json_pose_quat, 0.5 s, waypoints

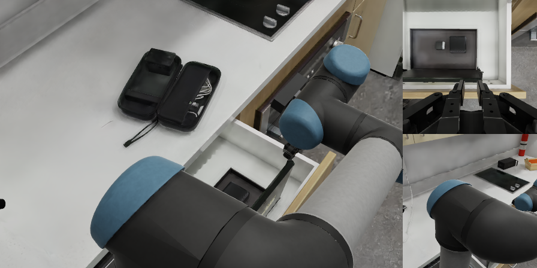R 542 -176 95, 13 17 -98, 79 -62 0, 20. Camera -118 38 952, 64 -1 -77, -2 -100 0
{"arm": {"position": [0.542, -0.176, 0.095], "rotation": [0.047, -0.895, -0.434, -0.094], "gripper": 0.020}}

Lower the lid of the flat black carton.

{"arm": {"position": [0.475, -0.199, 0.057], "rotation": [0.054, -0.893, -0.434, -0.112]}}
